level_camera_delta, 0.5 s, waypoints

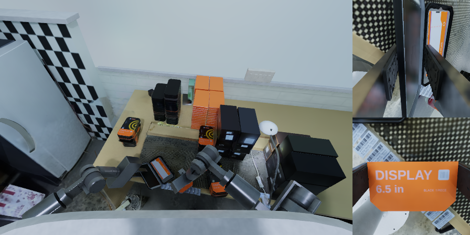R 35 875 353, -14 97 20, 82 0 58, 87. L -183 863 406, 52 78 36, 64 -63 44, 26. Base. Camera 911, 0 73 69, 100 0 0

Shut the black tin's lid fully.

R500500500500500500498 L530469520478500531499 B500500500
